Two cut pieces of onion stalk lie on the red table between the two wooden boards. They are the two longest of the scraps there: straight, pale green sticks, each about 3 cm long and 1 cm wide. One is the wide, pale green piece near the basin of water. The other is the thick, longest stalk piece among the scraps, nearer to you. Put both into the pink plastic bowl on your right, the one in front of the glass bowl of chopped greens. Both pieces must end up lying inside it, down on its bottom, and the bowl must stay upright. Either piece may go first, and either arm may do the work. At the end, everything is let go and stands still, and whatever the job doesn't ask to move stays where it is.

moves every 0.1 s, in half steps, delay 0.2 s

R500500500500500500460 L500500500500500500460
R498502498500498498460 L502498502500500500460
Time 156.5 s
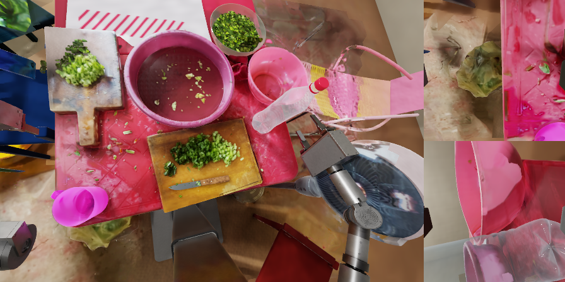C572 R609622296484535592508594466080e600603148 L401625278502600500599498513080e402602221

R498502498500498498460 L502498502500500500463
R498502498498500500477 L502498502502500500479
R498500498498500500490 L502498502502500500491
hold
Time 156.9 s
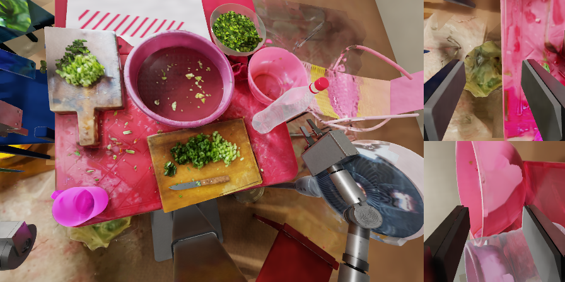C572 R609623296484535592508594466029e600604149 L401625278502600500599498513031e402602221

hold
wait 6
R449502465496486499500e505480468
R356496394488458500500e514440417
R337492373486454502500e516426407
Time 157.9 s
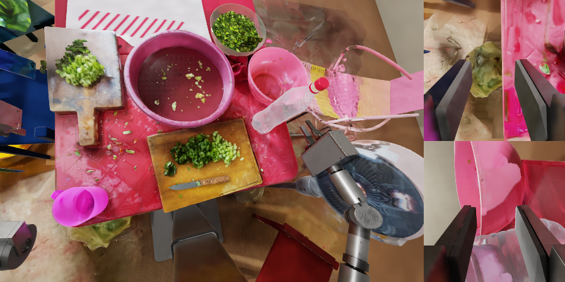C572 R607623295482536592509593465024e600602147 L401625278502600500599498514025e402602221

R419496427492478501500e509456449
R481502479
hold
hold
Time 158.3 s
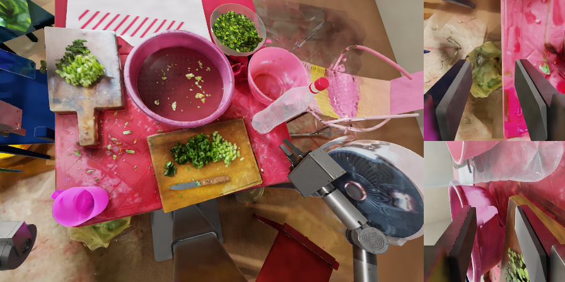C572 R585621278463541583516591462024e602593135 L401625278502600500599498514025e402602221

hold
R491502503502498500500e503506505
R461504512502490502500e497516516
R420510519503480505500e488532534
R379504530508472503500e481544553
R336498531510462504500e474552571
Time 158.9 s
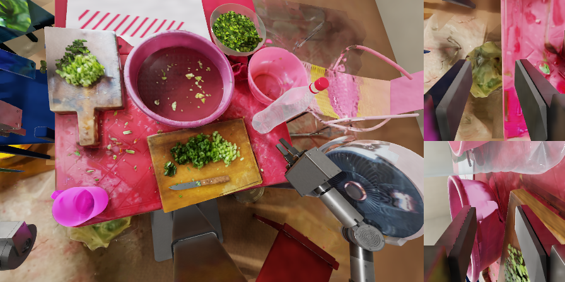C572 R579622279458540582518591464024e601595138 L401625278502600500599498514025e402602221

R302486529516452503500e469558588
R275476520520444499500e466560606
R260466505525436494500e461556621
R253456484532430489500e459550635
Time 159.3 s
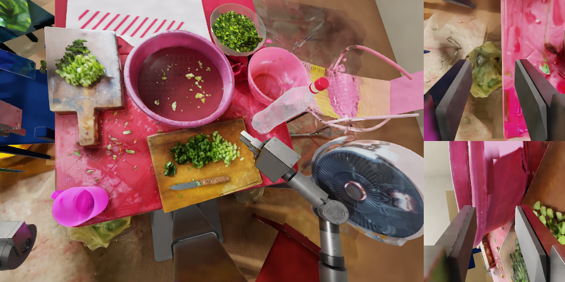C572 R544623284435534568526594478024e596605153 L401625278502600500599498514025e402602221

R257456462538426482500e457540645
R274466443543424475500e456528653
R303480432548424468500e454514659
R340506428553424460500e457500657
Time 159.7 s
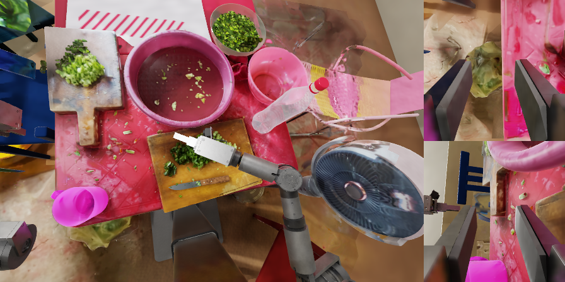C572 R494617277412532534539590517024e588614179 L401625278502600500599498514025e402602221

R380528441556428457500e459486655
R420548460555436453500e462474648
R456560486555444451500e466464636
R485562514553452450500e469458622
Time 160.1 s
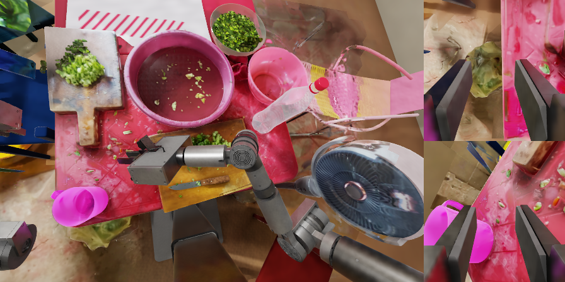C572 R463622263415553501540562568024e580614210 L401625278502600500599498514025e402602221

R506558538549462452500e473454609
R519546552542470456500e478454592
R527534557535478463500e482458572
R522520550525486474500e487468551
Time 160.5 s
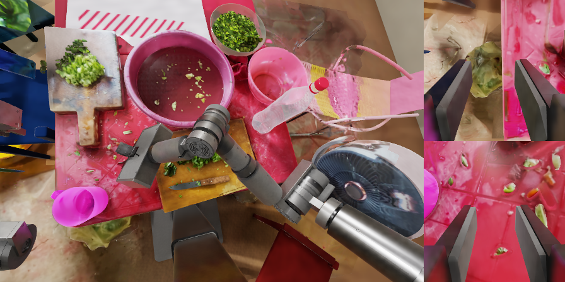C572 R461635264437578500529524593024e575607231 L401625278502600500599498514025e402602221

R513510531515492484500e493480529
R504502513507496495500e498492512
hold
hold
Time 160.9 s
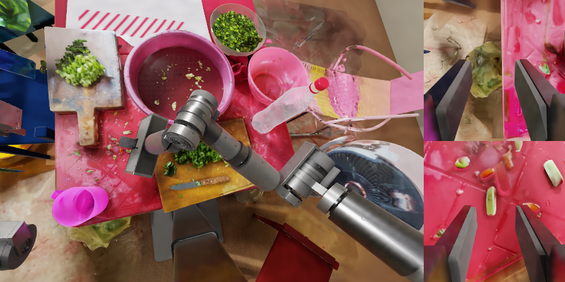C572 R465640273453588509520501598024e572601242 L401625278502600500599498514025e402602221

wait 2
R492516499e495500495
R476548496e488500488
R475556494e486500485
R487530494e491500492
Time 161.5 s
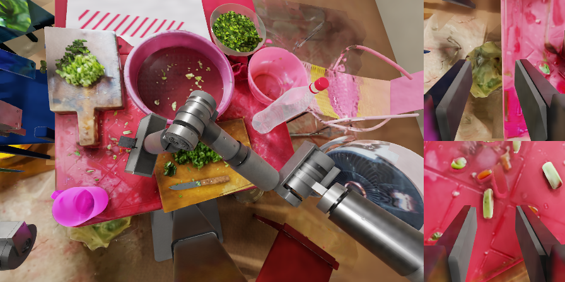C572 R464643274453588510520500598024e572601242 L401625278502600500599498514025e402602221

R499508496
R500500500
hold
hold
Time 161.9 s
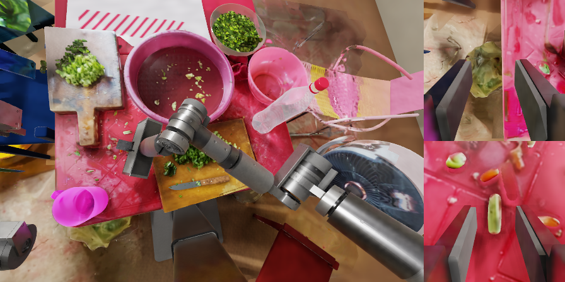C572 R462648273454588509519500598024e570601240 L401625278502600500599498514025e402602221

hold
R496504499
R494510499
R494512501
R494510501e501492518
R494508499e504490523
R497506504
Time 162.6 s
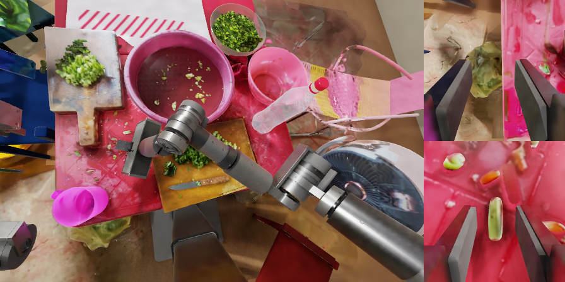C572 R460650272453588509519500598024e570601240 L401625278502600500599498514025e402602221

R499506504
R498506502
R498502502
Re504490521
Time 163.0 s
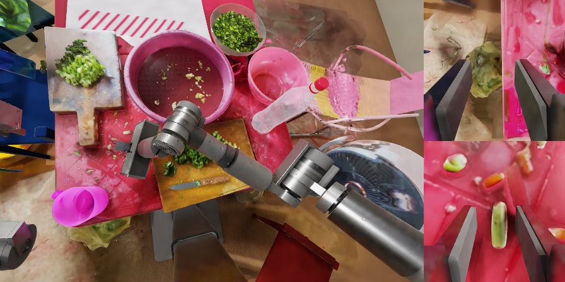C572 R459651272453588509519500598024e570600243 L401625278502600500599498514025e402602221

R500498500500500500483e505492519
R503500507502500498484
hold
hold
